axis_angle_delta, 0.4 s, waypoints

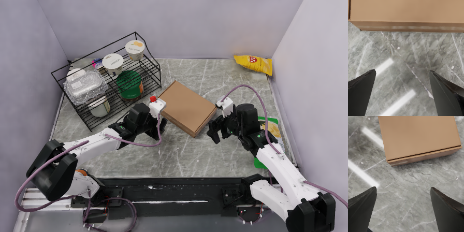R 249 -180 154, 63 51 -58, 62 -78 -2, 86. L 289 71 106, 63 -50 -60, -62 -78 0, 85. Camera -181 21 963, 51 -3 -86, -2 -100 2

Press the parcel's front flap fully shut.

right position: 0.9 0.3 0.8; rotation: 0.26 -0.96 0.12 3.1; gripper: 8.6
left position: 0.1 -0.2 0.1; rotation: 0.01 -0.69 -0.72 0.7; gripper: 8.6
